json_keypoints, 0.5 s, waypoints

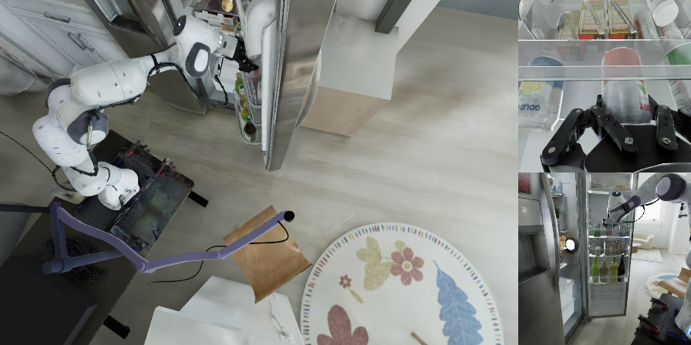R 369 737 1161, 51 49 -71, -69 73 1, 67. Camera 727 164 2054, -11 19 -98, 86 51 0
{"arm": {"points": [308.0, 677.9, 1246.0, 398.7, 705.2, 1160.5, 339.2, 768.3, 1161.5]}}

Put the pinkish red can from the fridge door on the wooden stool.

{"arm": {"points": [293.4, 645.8, 1354.9, 370.7, 687.2, 1269.7, 338.8, 720.9, 1269.9]}}
